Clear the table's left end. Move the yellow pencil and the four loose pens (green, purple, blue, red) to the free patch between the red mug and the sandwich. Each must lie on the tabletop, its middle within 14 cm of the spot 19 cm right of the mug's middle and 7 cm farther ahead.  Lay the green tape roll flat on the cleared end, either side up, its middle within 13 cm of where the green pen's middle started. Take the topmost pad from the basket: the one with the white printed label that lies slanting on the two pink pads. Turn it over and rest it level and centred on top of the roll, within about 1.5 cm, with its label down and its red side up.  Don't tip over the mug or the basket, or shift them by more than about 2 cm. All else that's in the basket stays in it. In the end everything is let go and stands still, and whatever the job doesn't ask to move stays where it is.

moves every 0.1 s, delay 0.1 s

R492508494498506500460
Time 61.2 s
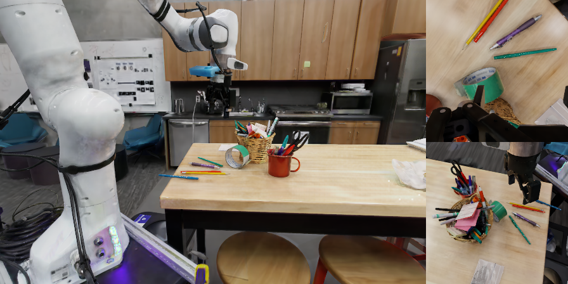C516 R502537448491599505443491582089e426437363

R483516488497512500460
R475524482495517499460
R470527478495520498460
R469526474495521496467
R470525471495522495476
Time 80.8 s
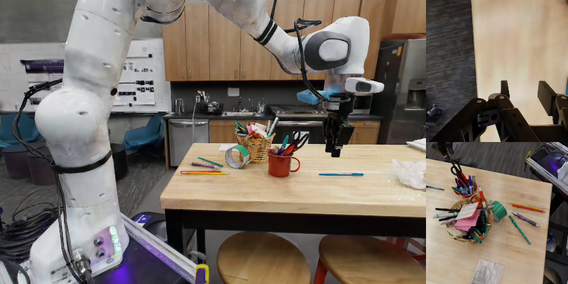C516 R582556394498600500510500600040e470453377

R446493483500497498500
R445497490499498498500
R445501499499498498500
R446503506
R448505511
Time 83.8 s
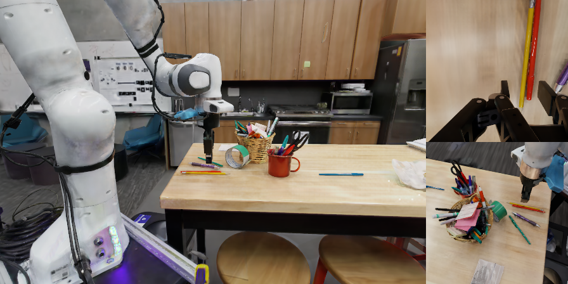C516 R493572426499600498506502600040e421437364

R490499509502502498500
R491499508503502498500
R491499508503502499500
R492499507503502499500
R493499507502502499500
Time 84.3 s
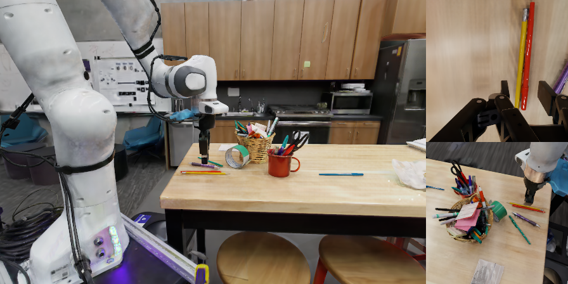C516 R489573428499600498506502600040e421437364

R495498506502502498500
R497498505502502498500
R499497504502502499500
R500497503502502499500
R500497502502502499500
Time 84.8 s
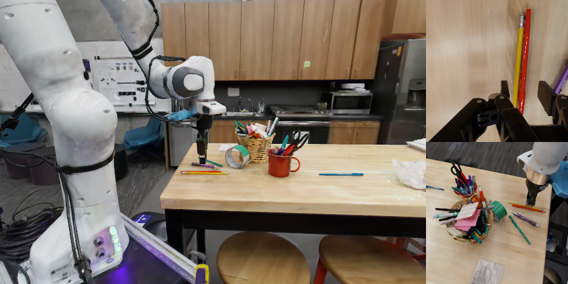C516 R488573429499600498506502600040e420437364

R500497502502502499500
R500497502
R499498501
hold
hold
hold
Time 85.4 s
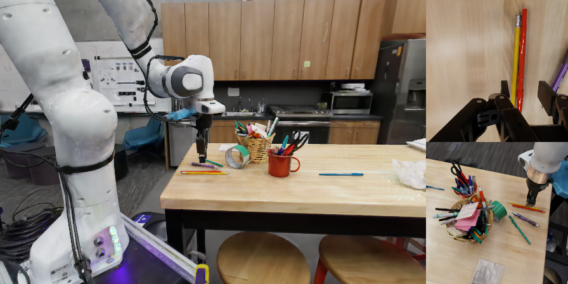C516 R488572430500600500508500600040e419438364

hold
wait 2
R501511501
R500520501
R500524500
R499527501
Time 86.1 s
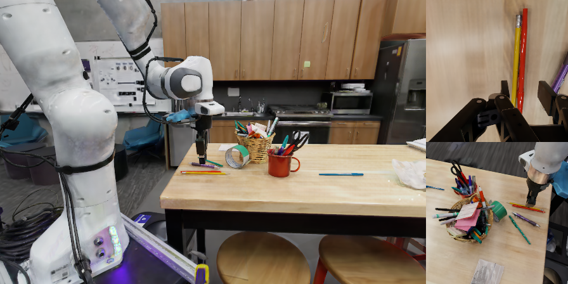C516 R488574430501600500508500600040e420438364

R500526502
R501523503
R501519503
R501517503
R501515503
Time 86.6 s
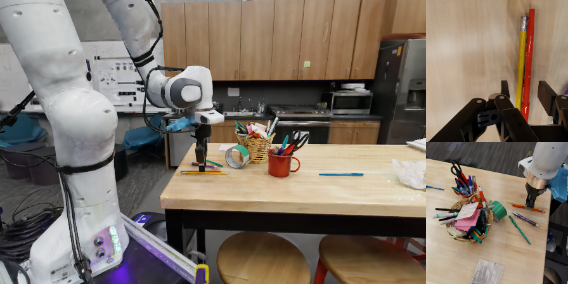C516 R487581429500600501508499600040e425438368

R501513503
R501514502
R501514502
R501514502
R501511502
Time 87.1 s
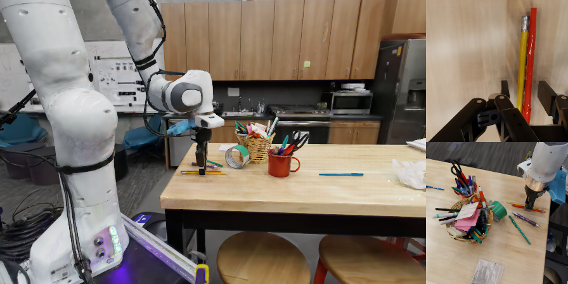C516 R487584430500600501508499600040e427438370

R501509502
R501507502
R501506502
R501505502
R501505502
R502505501
R502505501
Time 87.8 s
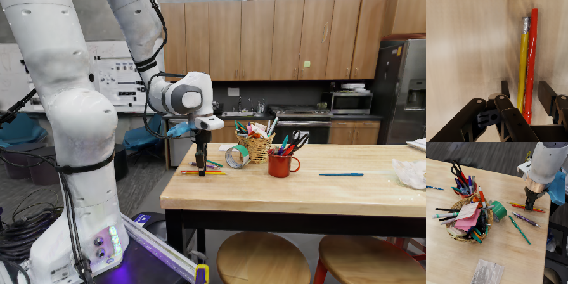C516 R487585430500600501508499600040e429438371

R502505501
R502505501
R502505501
R502505500
R502505499
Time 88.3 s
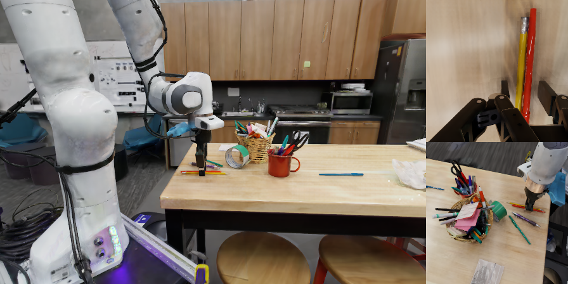C516 R487585430501600500508500600040e429438371

R501501499
R501497499
R501497498
R501497498
R501497498499500501460
R501497498499500501460
R500494497499500501464
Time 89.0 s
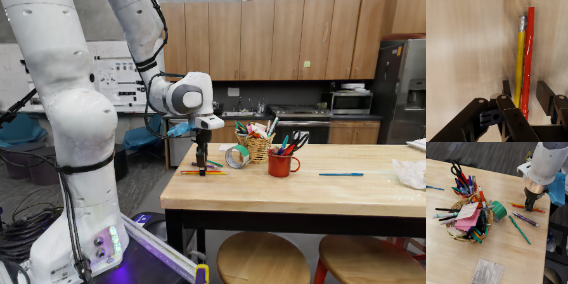C516 R488585431501600500508500600032e429438372

R500500500500500500473
R500500500500500500482
R500500500500500500486
R500500500500500500486
R500493500500500500486
R500485500
R500478500
R500470499
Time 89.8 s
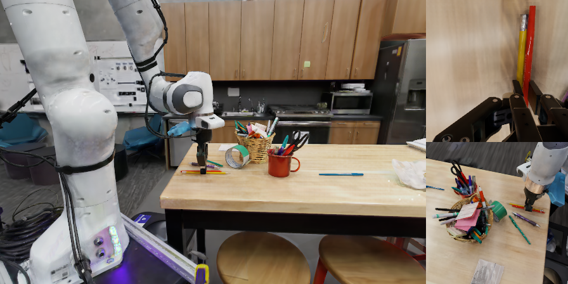C516 R488584431501600501508499600014e429438372

R499472498
R498474496
R496479495
R496483494
R495485494
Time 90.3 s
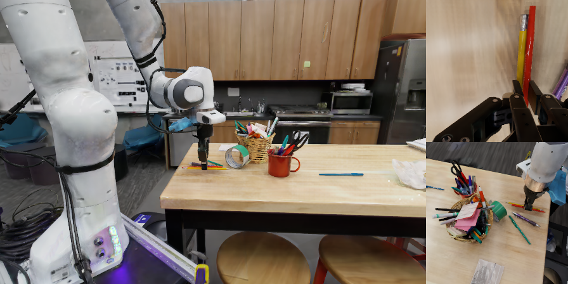C516 R489581432501600501508499600014e427438370

R495486494
R496486495
R498488497
R499492498
R498497498
